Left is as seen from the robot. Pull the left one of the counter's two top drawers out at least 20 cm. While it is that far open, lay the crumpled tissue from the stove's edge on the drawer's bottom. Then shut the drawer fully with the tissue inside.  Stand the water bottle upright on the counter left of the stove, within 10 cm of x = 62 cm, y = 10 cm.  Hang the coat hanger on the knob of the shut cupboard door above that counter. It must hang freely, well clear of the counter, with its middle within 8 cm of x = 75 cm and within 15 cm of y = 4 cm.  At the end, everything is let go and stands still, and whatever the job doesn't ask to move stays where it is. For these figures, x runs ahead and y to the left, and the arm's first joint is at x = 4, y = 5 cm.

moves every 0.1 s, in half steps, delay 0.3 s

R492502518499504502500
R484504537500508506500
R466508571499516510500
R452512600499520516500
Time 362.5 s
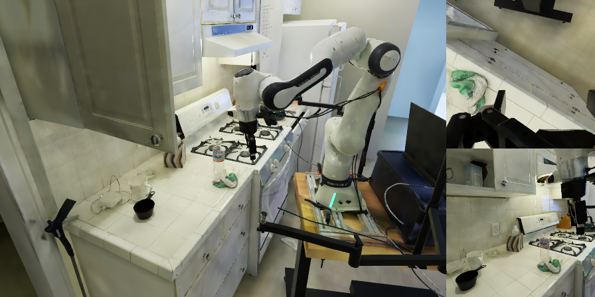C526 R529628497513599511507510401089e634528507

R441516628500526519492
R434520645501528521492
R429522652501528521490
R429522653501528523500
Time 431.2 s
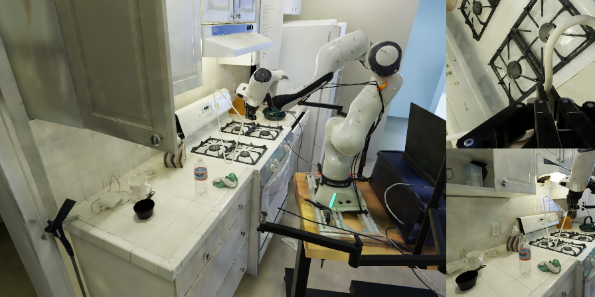C526 R529613579489572569533568434008e649531516

R405400435544440468493
R399406444544442468493
R391414447544442468493
R383424453542440468493
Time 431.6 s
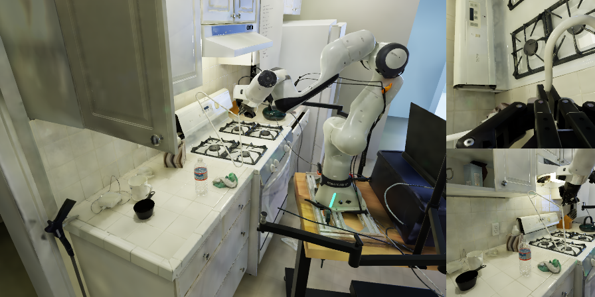C526 R519602563476561576563569465008e651531515

R373434456542438468493
R366444465542438468493
R363450470542438468493
R360458477540438469493
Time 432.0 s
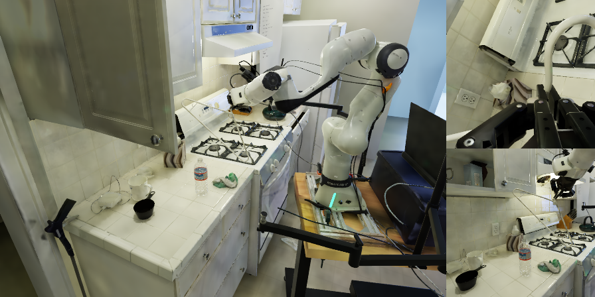C526 R508592553460550577581559503008e649531516

R356462482540438469493
R354466488540438469493
R354468490540438469493
R353470492540438469493
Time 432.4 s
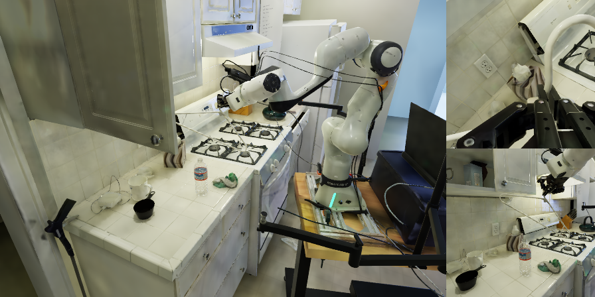C526 R493588546444545570582538542008e642529516

R353470494540438469493
R360472496538444473493
R370474499535450476493
R390478502527462482493
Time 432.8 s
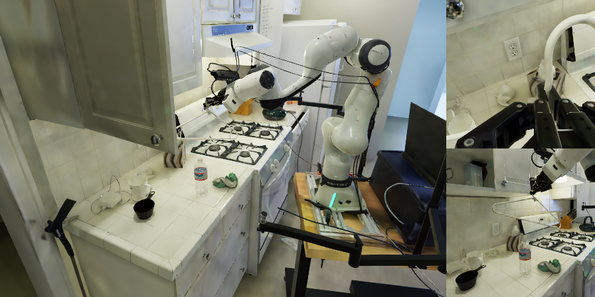C526 R477587542430545556567514573008e633528516

R408480504519472487493
R430482507513484494493
R448482510506494500493
R460482512
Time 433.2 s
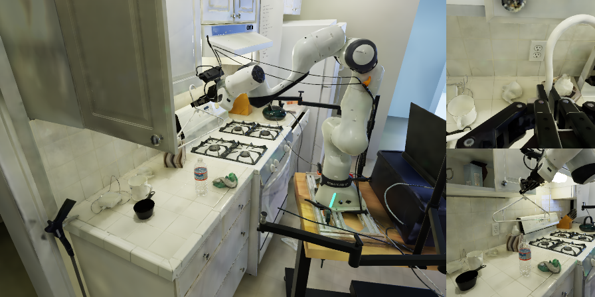C526 R464585539424547544546492588008e623528517

R466482514
R468482513
R470484513
R473488512
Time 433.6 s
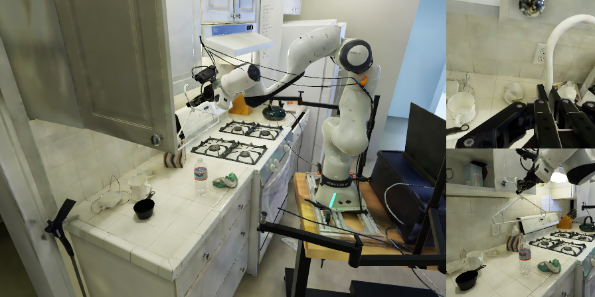C526 R460585539423547542541487590008e619528517

R479492508
R487496502
R496498501
hold
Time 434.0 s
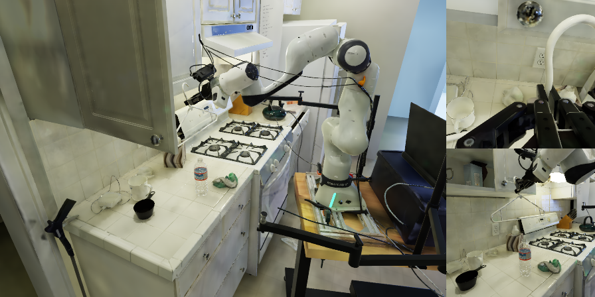C526 R457583540422546543542487590008e617528517

R506500500
R506500500
R506500500
R506500500
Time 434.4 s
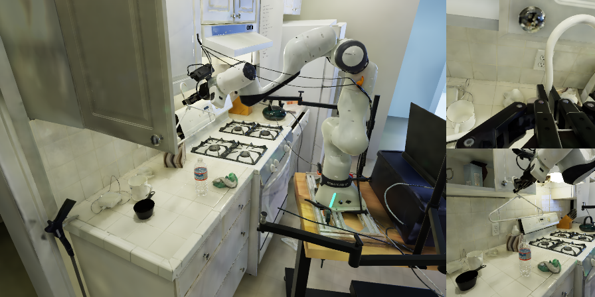C526 R455583540422546543542488590008e615529516

R506500500
R506500500
R506500500
R506500500
R492498491
R478496484499504502493
R461494477499506504493
R447492474499508504493
R438494478501510504493
R432496482501510503493
R435498491503510503493
R441500500504508501493
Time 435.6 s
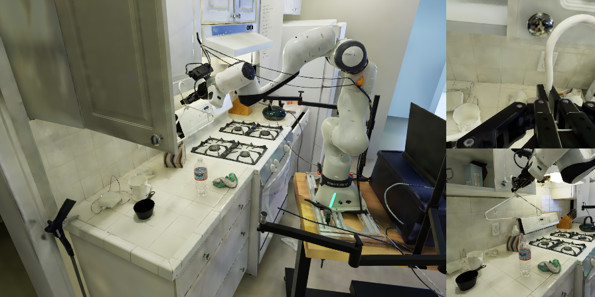C526 R453582537422546543543490590008e614529516

R449502508504506501493
R454502512
R457502515
R458502518
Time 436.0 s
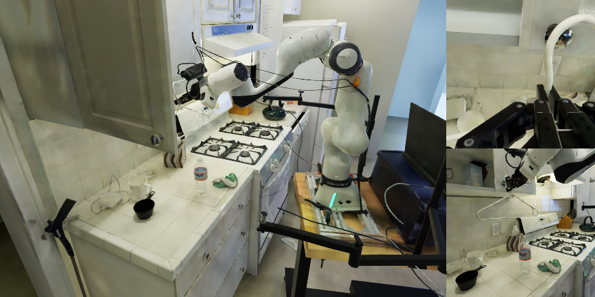C526 R447581535422545544545491589008e608530515

R458502520
R458502520
R458504520
R456504517
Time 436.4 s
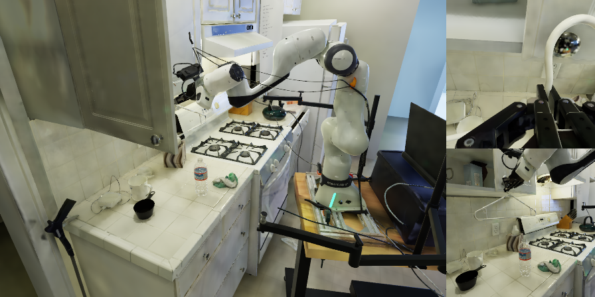C526 R443581536423544545546491588008e604531514

R464504513
R470502509
R474514508504498501493
R476526509507498504493
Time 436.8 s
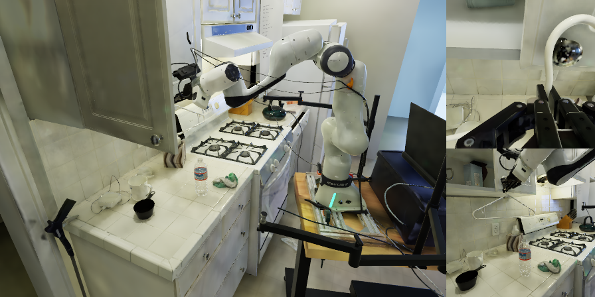C526 R440581538423544546548492587008e601532514

R475530511508498509493
R475530511510498514493
R474524508510498514493
R475518506510498516493
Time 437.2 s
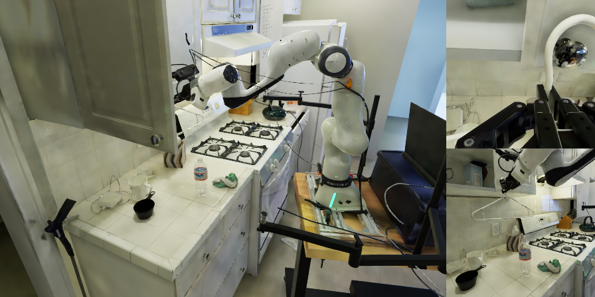C526 R438583539423543547548491587008e599533514

R475514506510500516493
R477512507510500516493
R479508508509502511493
R479502506506502508493
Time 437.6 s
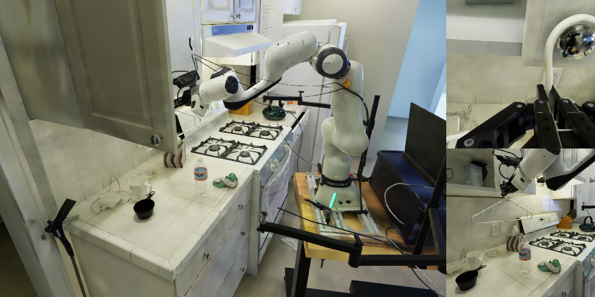C526 R437587540420536548548491587008e597533514

R482496505506502506493
R482496505505502504493
R484496505507502504493
R484496505507502504493
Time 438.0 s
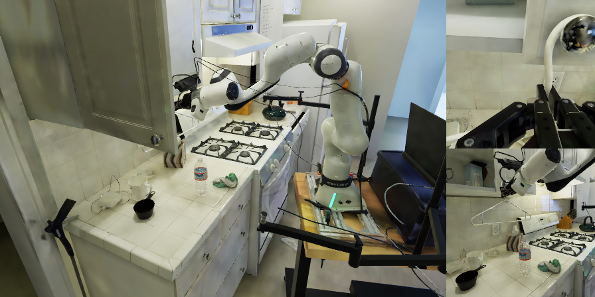C526 R436588540418532548548492587008e596534513

R484498503505500504493
R487500502
R493500502
hold
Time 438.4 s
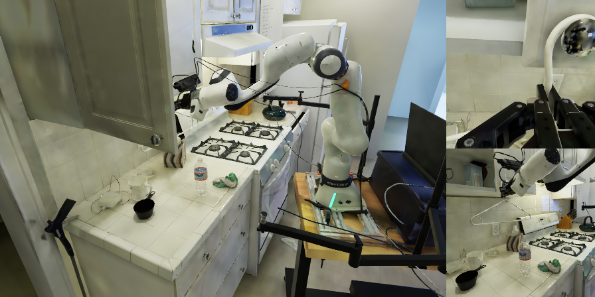C526 R435588540418530549549491587008e595534513

hold
hold
hold
hold
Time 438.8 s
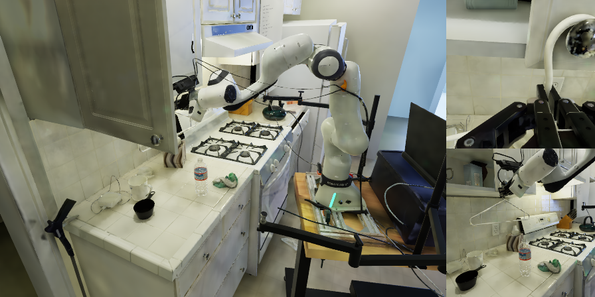C526 R434588541418529549549491587008e594535513

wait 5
R503498499500500500528
R503498499500500500528
R503498499500500500526
R503498499500500500517
R503500499500500500508
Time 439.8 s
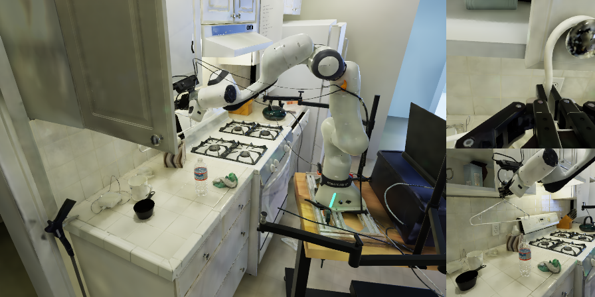C526 R434588541418529549549491587014e594535513

hold
hold
hold
hold
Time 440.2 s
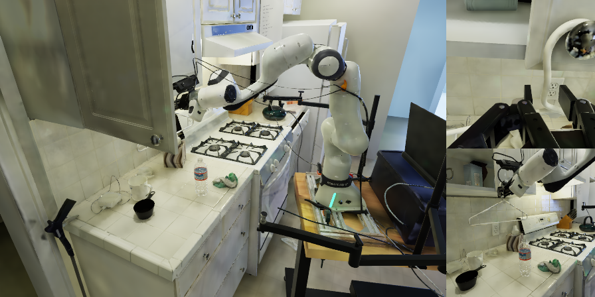C526 R434588541418529549548491587036e594535513

hold
hold
hold
hold
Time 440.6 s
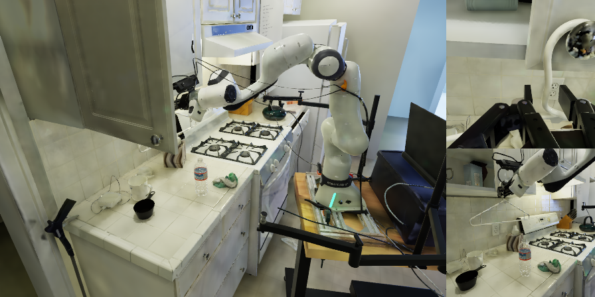C526 R434588541418529549548491587036e594535513

hold
hold
hold
R518494491
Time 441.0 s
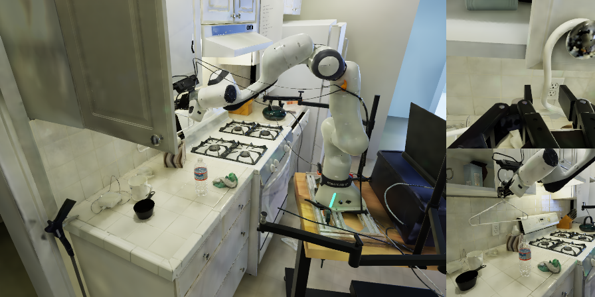C526 R434588541418529549548491587036e594535513

R533490481
R559482469
R581474459
R603462449
